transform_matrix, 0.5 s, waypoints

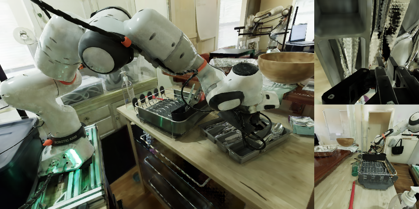R 740 -255 59, 44 15 -89, -6 99 14, 11. Camera 178 -643 496, 30 85 -43, 92 -38 -11
matrix: -0.897 -0.061 0.438 0.740 0.009 0.988 0.154 -0.255 -0.442 0.142 -0.885 0.059; gripper: 0.011

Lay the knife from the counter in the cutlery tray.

matrix: -0.894 -0.031 0.447 0.736 0.033 0.990 0.134 -0.253 -0.446 0.135 -0.885 0.055; gripper: 0.002
